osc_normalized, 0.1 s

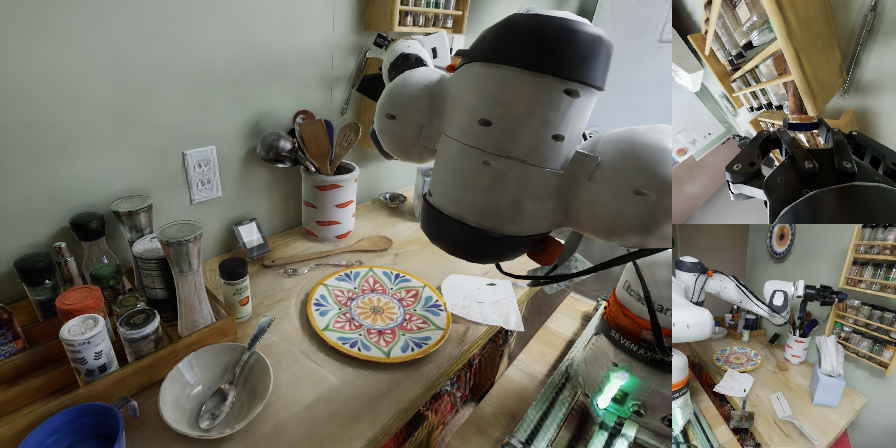R 630 -176 441, 64 -77 9, 67 60 44, 50. Camera 24 616 467, 64 -62 -46, -69 -73 3

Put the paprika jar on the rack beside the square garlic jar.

[0.014, -0.001, -0.001, 0.003, 0.044, 0.004, 0.77]
